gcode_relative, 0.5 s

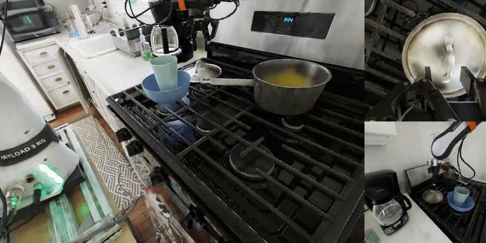R 615 43 149, -2 -1 -100, -42 91 -1, 44. Camera 117 -498 371, 44 66 -62, 77 -63 -12

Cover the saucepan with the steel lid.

G91 G1 X-0.1 Y10.1 Z-9.9 A0.0 B0.0 C0.0 S43.7
